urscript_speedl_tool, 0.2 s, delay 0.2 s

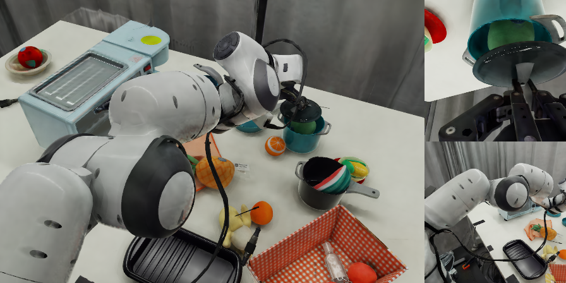R 243 647 788, 63 70 32, -47 2 88, 11. Camera 790, 0 71 70, 100 0 0

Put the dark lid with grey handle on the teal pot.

speedl(in_tool([-0.012, -0.022, 0.014, -0.03, 0.01, 0.00]), a=5)
rq_move(254)
